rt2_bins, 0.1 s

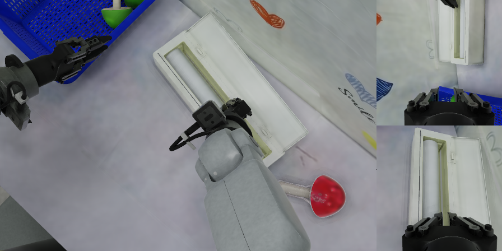R 563 -88 77, 38 27 -88, 92 -18 34, 12. L 469 160 188, 85 -16 -50, -49 8 -87, 31. Camera 352 -167 1074, 12 11 -99, 67 -74 0

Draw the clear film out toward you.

0 129 128 125 128 128 128 222 128 128 128 128 128 128 168
